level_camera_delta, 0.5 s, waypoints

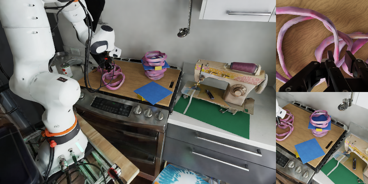R -237 490 970, -18 92 34, -58 -38 72, 28. Camera 646, -1 59 81, 100 2 0

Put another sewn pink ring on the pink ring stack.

R498535517501500499499
